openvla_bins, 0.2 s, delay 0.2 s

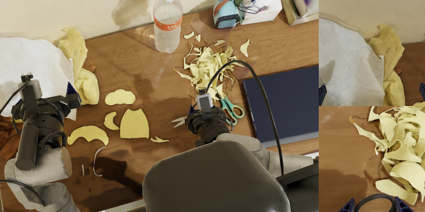R 130 -3 1141, -18 -53 83, 97 -25 5, 45. L -294 -48 929, -16 -67 72, 98 -19 3, 103. Camera 1183, 0 -18 -98

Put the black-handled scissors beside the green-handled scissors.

142 141 136 128 129 134 1 128 128 128 128 128 128 255
